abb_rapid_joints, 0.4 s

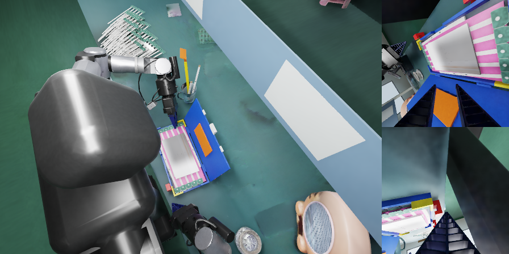R joints 5 -59 30 -122 -84 64 27, 91 -124 74, -26 59 -77, -96 -6 27, 0. L joints -15 63 -20 -97 110 78 -74, 256 189 141, -21 -70 -69, 39 58 -71, 36. Camera 142 -192 969, 19 37 -91, 89 -46 0
T_ROB_R: MoveAbsJ [5.1,-59.3,29.5,-122.5,-83.8,64.3,27.3], vmax, fine, tool0;
T_ROB_R: g_MoveTo 0.0;
T_ROB_L: MoveAbsJ [-15.0,63.1,-20.1,-97.4,109.5,77.8,-73.6], vmax, fine, tool0;
T_ROB_L: g_MoveTo 35.9;

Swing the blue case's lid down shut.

T_ROB_L: MoveAbsJ [-28.2,61.2,-21.4,-97.7,107.3,84.4,-68.0], vmax, fine, tool0;
